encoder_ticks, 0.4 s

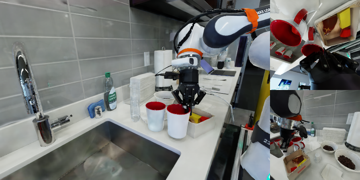R joints -132 70 98 -165 -53 106 -109, 250 -17 105, -19 33 -92, -73 -68 -9, 9. Camera 92 452 354, 65 -70 -31, -74 -67 -4
547,2847,3158,176,1444,3257,809,9

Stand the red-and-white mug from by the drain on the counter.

569,2836,3133,174,1406,3281,829,0
